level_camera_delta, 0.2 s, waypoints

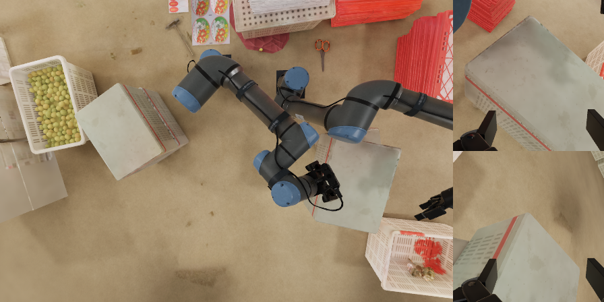R 660 1010 -369, -48 59 -65, -63 -75 -21, 87. L 293 933 -218, 66 75 0, 41 -37 -83, 88. Camera 1617, -11 99 -13, 99 11 0

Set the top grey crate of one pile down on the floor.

R489439554489511474501 L500500500
